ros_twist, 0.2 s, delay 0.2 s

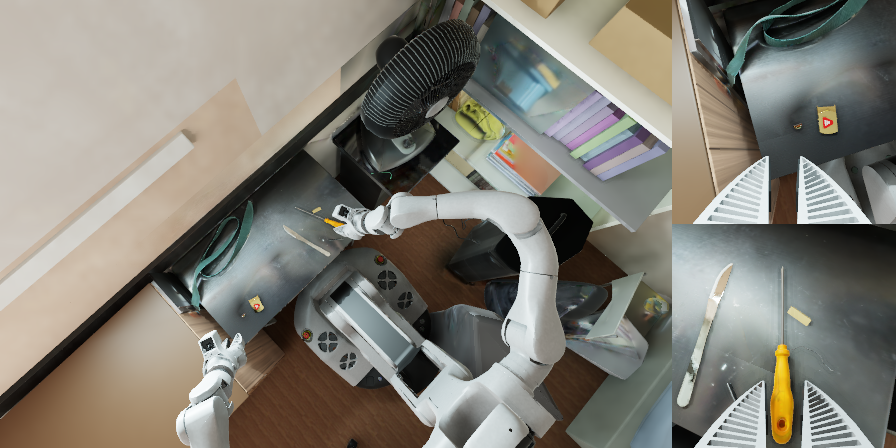R 605 -164 31, 40 15 -91, 38 -93 1, 37. L 557 350 146, 30 -9 -95, -30 -95 -1, 27. Camera 415 35 1300, 15 -15 -98, -70 -71 0

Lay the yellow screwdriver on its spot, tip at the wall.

right_twist: {linear: {x: 0.000, y: -0.001, z: -0.017}, angular: {x: 0.00, y: 0.00, z: 0.00}}
right_gripper: {position: 0.038}
left_twist: {linear: {x: 0.000, y: 0.000, z: 0.000}, angular: {x: 0.00, y: 0.00, z: 0.00}}
left_gripper: {position: 0.029}
